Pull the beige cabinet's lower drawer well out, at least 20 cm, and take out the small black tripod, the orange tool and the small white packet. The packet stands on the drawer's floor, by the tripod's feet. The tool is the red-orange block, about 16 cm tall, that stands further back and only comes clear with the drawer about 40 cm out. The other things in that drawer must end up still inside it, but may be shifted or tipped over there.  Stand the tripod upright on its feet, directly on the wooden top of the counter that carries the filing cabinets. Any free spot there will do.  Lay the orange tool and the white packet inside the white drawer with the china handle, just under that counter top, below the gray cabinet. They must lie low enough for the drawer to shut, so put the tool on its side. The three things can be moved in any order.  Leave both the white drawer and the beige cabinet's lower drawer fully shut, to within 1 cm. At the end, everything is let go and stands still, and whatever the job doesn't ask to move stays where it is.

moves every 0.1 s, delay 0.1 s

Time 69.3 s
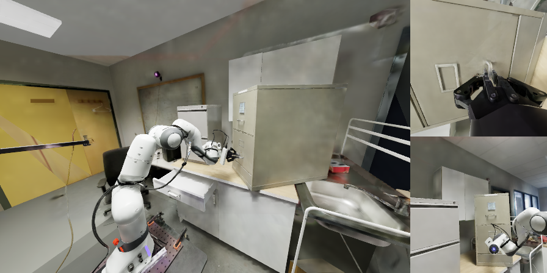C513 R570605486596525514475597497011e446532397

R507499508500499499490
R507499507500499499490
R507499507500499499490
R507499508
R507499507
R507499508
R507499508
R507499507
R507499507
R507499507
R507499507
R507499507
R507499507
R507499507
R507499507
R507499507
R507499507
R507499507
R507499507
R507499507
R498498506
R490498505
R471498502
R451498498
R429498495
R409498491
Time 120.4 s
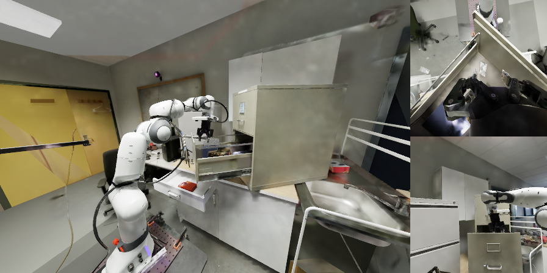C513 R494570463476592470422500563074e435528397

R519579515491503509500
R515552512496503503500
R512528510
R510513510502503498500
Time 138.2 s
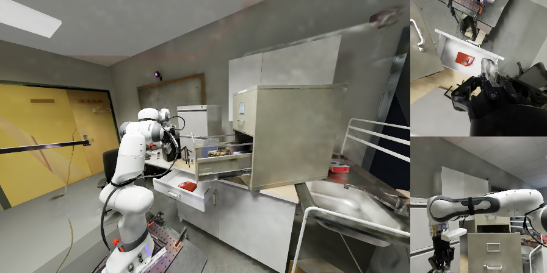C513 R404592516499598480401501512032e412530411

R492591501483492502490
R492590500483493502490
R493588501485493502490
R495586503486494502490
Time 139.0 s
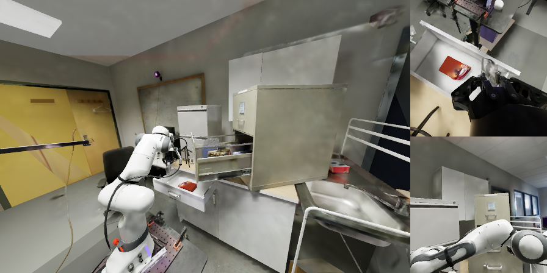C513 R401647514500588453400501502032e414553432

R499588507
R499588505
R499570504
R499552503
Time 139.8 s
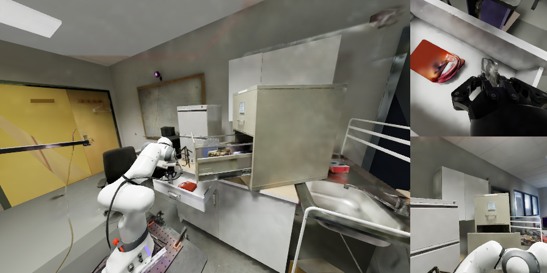C513 R401681514500588452400500501032e415569440

R499506506
R499506506
R499506505
R499506505
R499505504
R499505504
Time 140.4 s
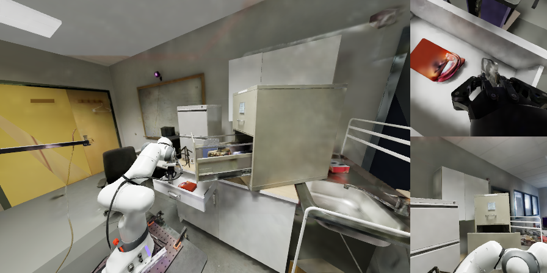C513 R401681514500588453400500501032e415569440

R499505503
R499505502
R499505502
R499505501
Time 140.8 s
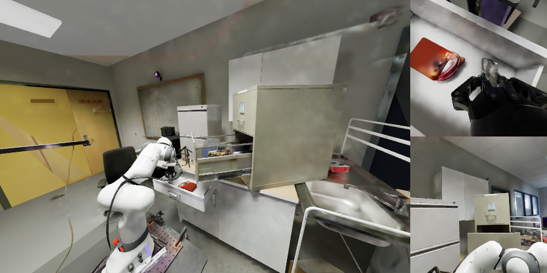C513 R401681515500589454400501501032e414569440

R499505501
R499505501
R500505501
R500504500
R500504500
R499504500
R499504500
R499504500
R499504500501500500528
R499504500501500500528
R499504500501500500528
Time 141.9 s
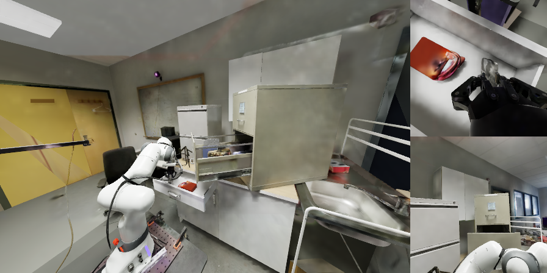C513 R401682516500589455400501501040e414569440

R500502496499500500520
R500498495498500500511
R501495496
R500494496
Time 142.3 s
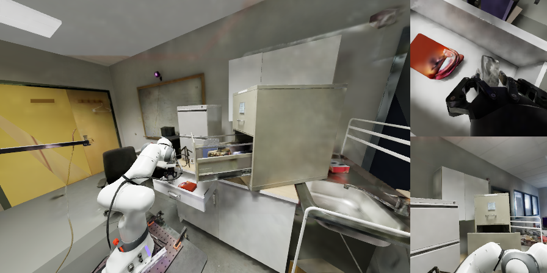C513 R401684516500589455400501501060e414570440

R500494496
R500494496
R500494496
R500495497
R500495499
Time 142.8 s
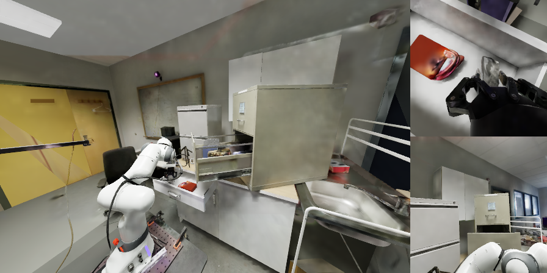C513 R401683516500589454400501501060e414570440

R500497499
R499471502
R499445506
R499423506501500500500
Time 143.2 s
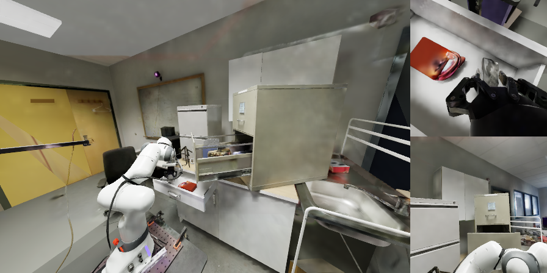C513 R402680515501589454400502501060e414568439

R498412506502501500500
R501429489506503496490
R501457484506503496490
R504475465509506492493
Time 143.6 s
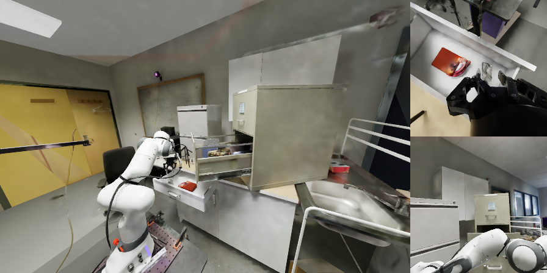C513 R402653516504590457400505501050e413554433

R507494449513509487487
R508502448513509487487
R513505432516509483490
R513505442513507486500
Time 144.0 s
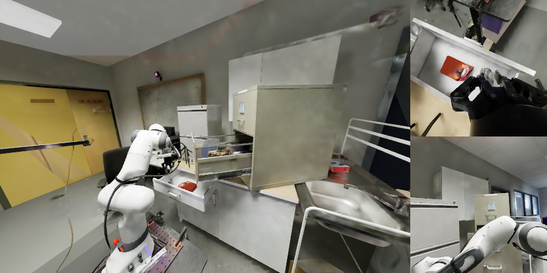C513 R403651506511593466402515509037e412539421

R516505431518508481488
R519503422522510478488
R520503412526511474478
R519501403527511473487
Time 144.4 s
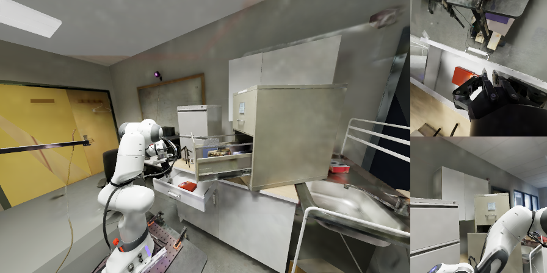C513 R407654490525594476407530520024e409527407

R515508409526510476476
R513515419525509479486
R509535442520506486489
R504552462515504491500
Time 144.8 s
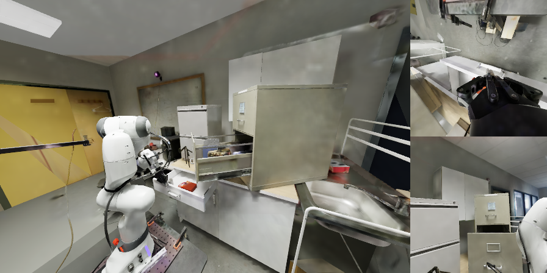C513 R414659460551586494422549539000e404518389

R498570483510502497500
R494583498506502501500
R494570513502502503500
R498553523500502504500
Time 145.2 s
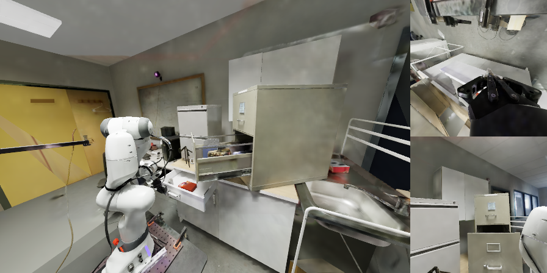C513 R416673453556583500425550543000e404519394

R501533536501501504500
R504519543502500504500
R509512547503499503500
R512510549502498502500
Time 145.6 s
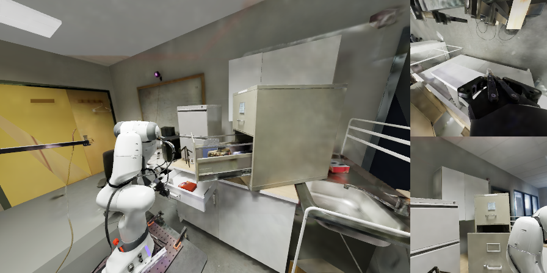C513 R419681460556583499426550545000e407526406

R521509559503496500500
R528510569503495498500
R535510581504494496500
R541510590505493495500
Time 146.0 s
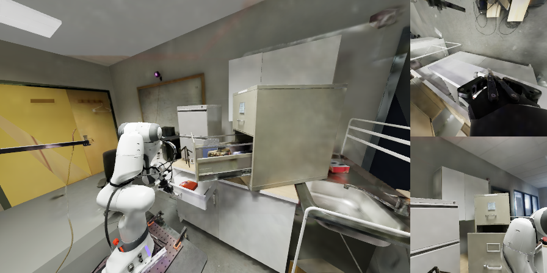C513 R424681470557582501426550545000e409528410

R544510595505493494500
R545510596506493494500
R545510596505493493500
R545510595505493493500
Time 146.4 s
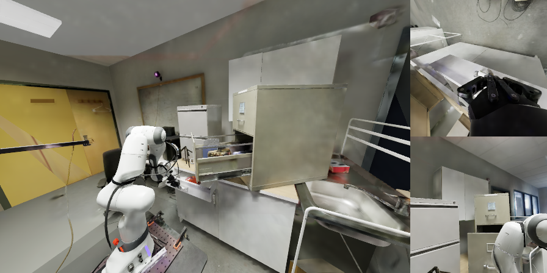C513 R438681493561578509427552544000e413536418

R543510591505493493500
R541511588505493493500
R534511575504495495500
R527511563502496497500
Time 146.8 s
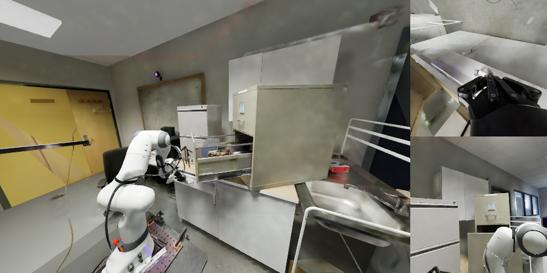C513 R449681513566574514429555544000e415544426

R521511553501497498500
R518511547501497499500
R512511536
R507511527
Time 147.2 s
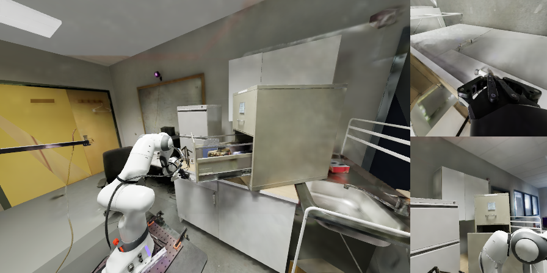C513 R455681523567573516429556543000e417549429

R503511520
R501511517
R492506501
R482502485
R473497469
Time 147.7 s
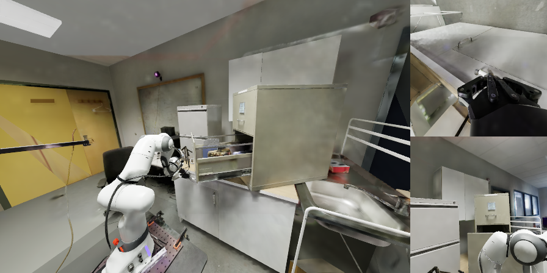C513 R455681523567573516429556543000e417549429

R465490454
R470488462
R480488474
R489491487
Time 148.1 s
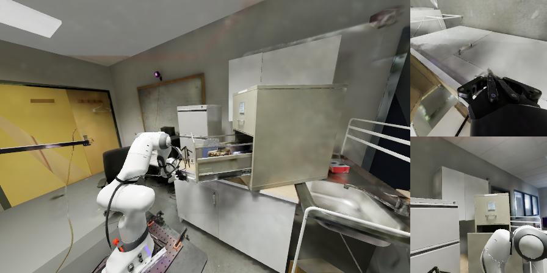C513 R447680513567573516429556542000e415544426

R495496495
R496500499
R497502501
R497503503
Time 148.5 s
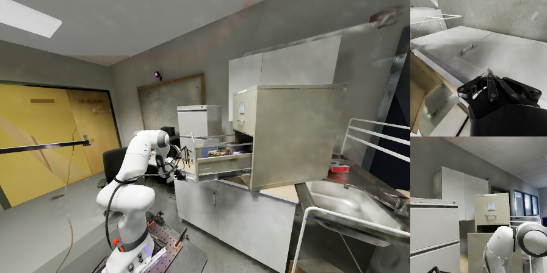C513 R446678511567572517429556542000e414541424

R499503503
R500502503
R501502503
R501502503
R500502503
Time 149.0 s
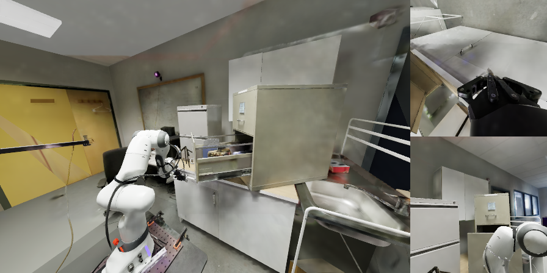C513 R446678511567573517429556542000e414541424

R500502503
R499502503
R499502503
R498482485
R496462467
R494441449
R493426435
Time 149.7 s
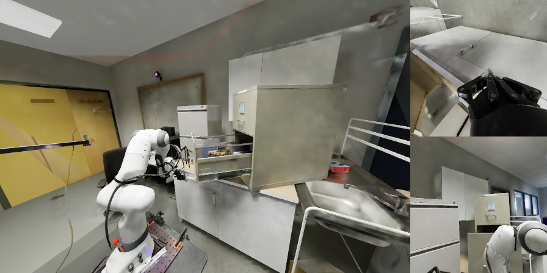C513 R446674508567573518428555542000e413536418

R492418425
R491417419
R491419417
R492421416
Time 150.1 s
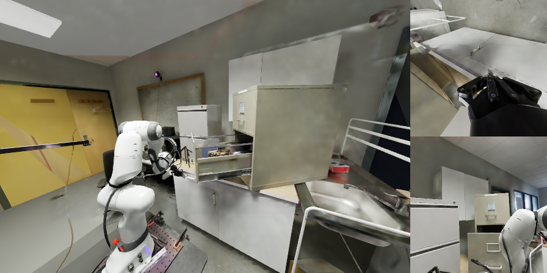C513 R444655495567572519428555543000e411524401

R495424422500503501500
R498427427502505501500
R504432440507510501500
R507438450511514501500
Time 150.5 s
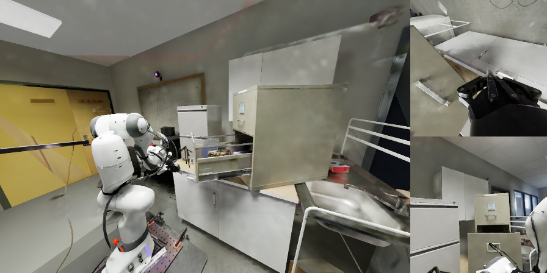C513 R443631477567572518430553548000e404514371

R512445464516520502500
R516451475520524503500
R519455483523528504500
R520458488525530504500
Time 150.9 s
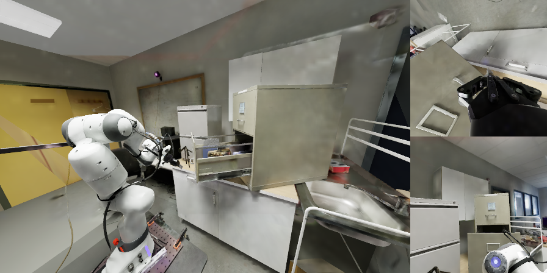C513 R447616471570569518439543567000e401514355

R520458492526531504500
R519456495526531504500
R519458497525530505500
R520460498523528505500
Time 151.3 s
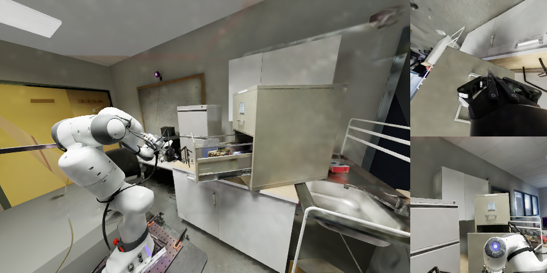C513 R454603470573567516461521590000e399515350

R523470499518522504500
R525480499513516504500
R527491499507511503500
R529497501503507503500
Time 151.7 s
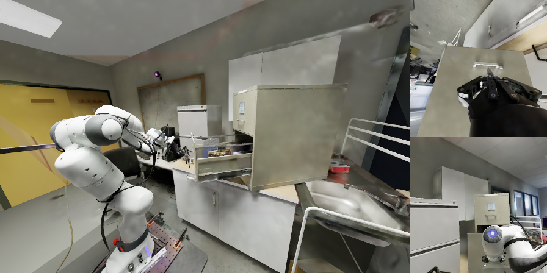C513 R462594471575565513480503598000e398515349

R530501504502504503500
R532503508501501503500
R536504510
R539504511
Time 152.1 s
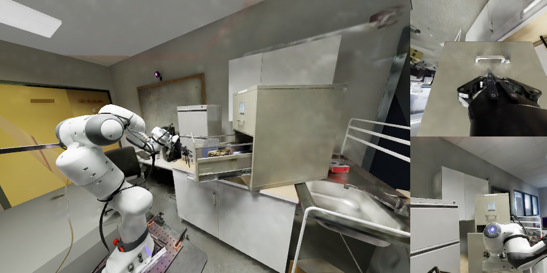C513 R470593470575566512485500599000e398514351

R557502512
R577501514
R593500515
R603500517
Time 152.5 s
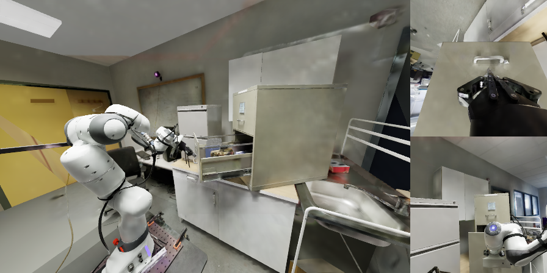C513 R481593473573567514483498599000e402514357

R607500517
R607500517
R605500516
R604500516498501499500
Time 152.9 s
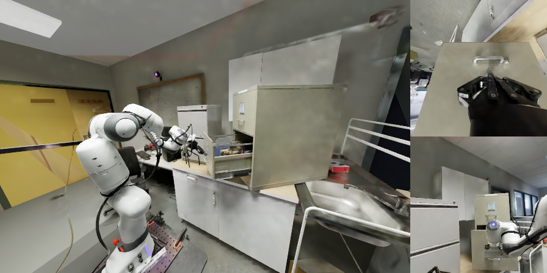C513 R505593477572568514483498599000e410514367

R603500516498501498500
R603500515
R603500515
R603500515
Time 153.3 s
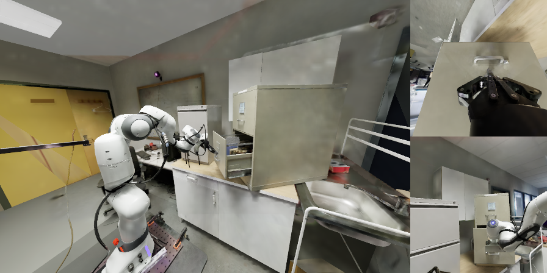C513 R525594481573567513483498599000e418516377

R604500515
R604500515
R601500514
R597500513
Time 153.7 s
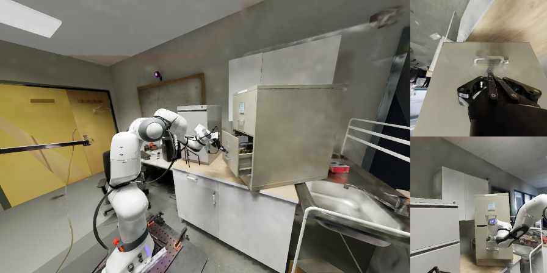C513 R548594484573568513484499599000e430521388

R583500511
R570500509
R559500508
R551500507
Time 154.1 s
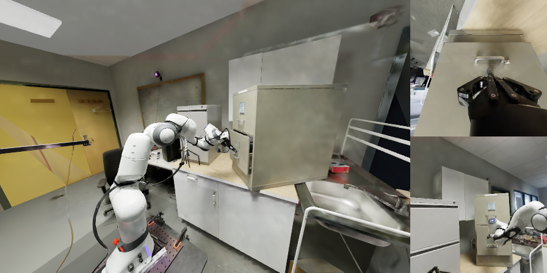C513 R568594487573567512484499599000e441529396

R539499506
R529499504
R520500503
R500500500
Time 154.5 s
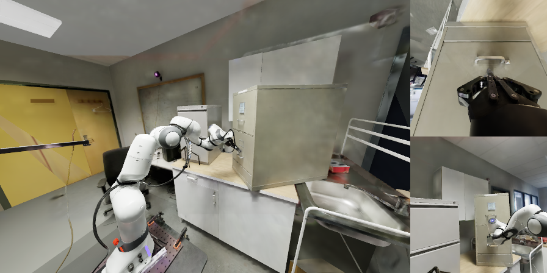C513 R574594488574567512484499599000e445533399

hold
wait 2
R484499497500500500540
R468497494500500500540
R448493491500500500540
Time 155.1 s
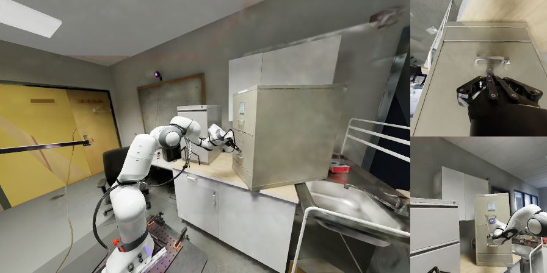C513 R573594488574566512484500599013e443531398

R431488488501500501540
R420484483501500501540
R416483477500501502540
R436489476499502502540
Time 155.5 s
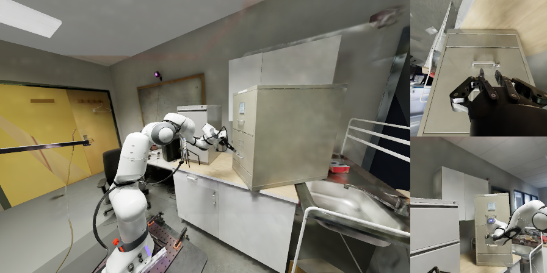C513 R556590489575565514482499598049e436526393

R457495477499502502539
R476500481499502502530
R487504485500502502520
R491504489500501501512
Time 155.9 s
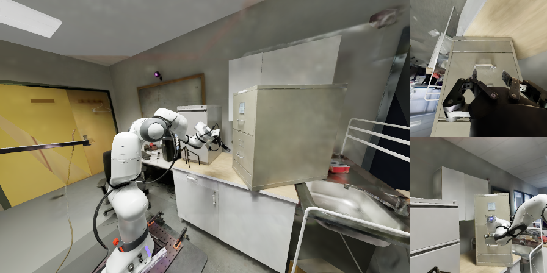C513 R547588486574566513483499599086e429521388

R493503491
R494501493
R495498495
R496498498
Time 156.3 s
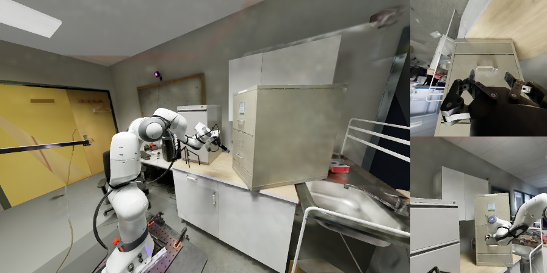C513 R546589484574566512484500599088e428520387

R498498500
hold
R501500502
R501501502
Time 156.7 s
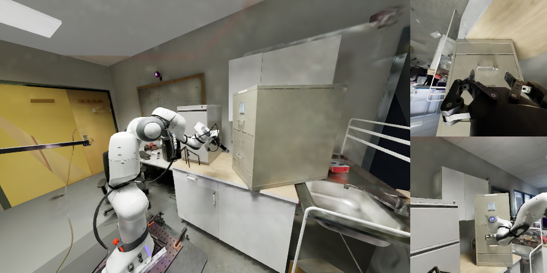C513 R545588483574566513484499599088e427519386

R502501502
R502501502
R502501502
R502501502
R501501502
R501501502
R501501502
R501501502
R501501502
R501501502
R501500502
R502499502
R502499502
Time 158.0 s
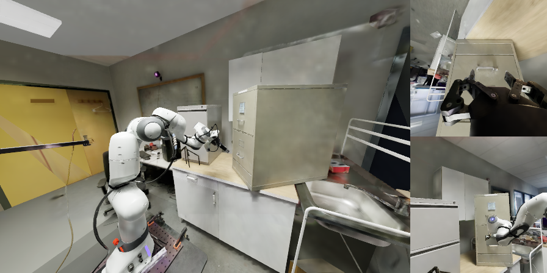C513 R545589483574566512484500599088e427519386

R502499502
R502499501
R502499501
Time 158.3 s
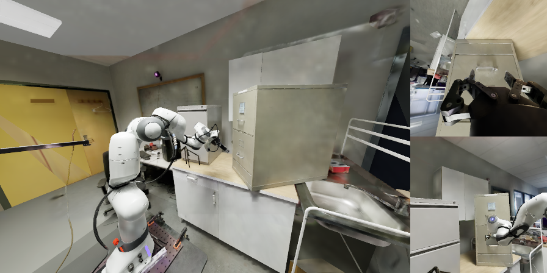C513 R545589483574566513484499599088e427520386

done
